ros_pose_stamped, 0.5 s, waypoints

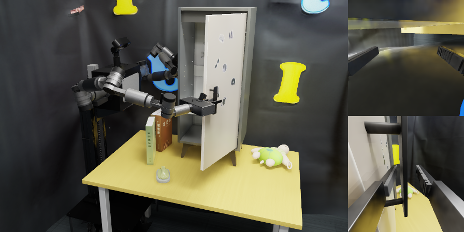R 683 -241 524, 52 85 0, 85 -52 -1, 31. L 361 414 492, 78 2 -62, -62 3 -78, 92. Camera 983 -1677 974, -32 88 -34, 94 34 0
right_pose: {position: {x: 0.6832, y: -0.2409, z: 0.5241}, orientation: {x: -0.617, y: -0.344, z: -0.616, w: 0.349}}
right_gripper: {position: 0.0305}
left_pose: {position: {x: 0.3607, y: 0.4138, z: 0.4919}, orientation: {x: -0.630, y: 0.643, z: -0.296, w: 0.319}}
left_gripper: {position: 0.0920}

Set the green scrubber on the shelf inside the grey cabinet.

right_pose: {position: {x: 0.6486, y: -0.2989, z: 0.5236}, orientation: {x: -0.615, y: -0.345, z: -0.616, w: 0.351}}
right_gripper: {position: 0.0303}
